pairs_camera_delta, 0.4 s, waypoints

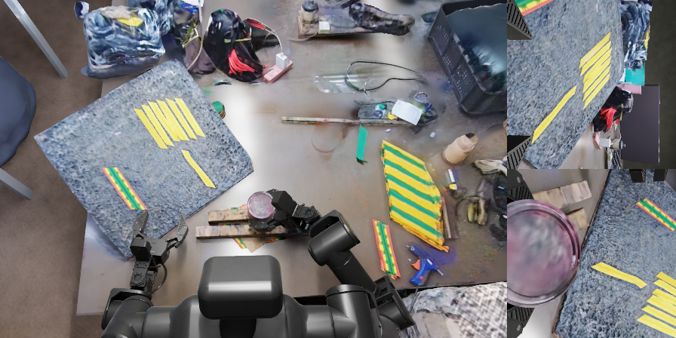R 8 133 1262, -69 -3 72, 43 -82 39, 91. L -283 135 1216, 9 -75 65, 100 9 -4, 108. Camera 1301, 0 -42 -91

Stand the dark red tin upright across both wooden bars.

R: position x=-11 y=+11 z=-1 rotation rx=+0.3 ry=-0.9 rz=-1.1 grip=-30
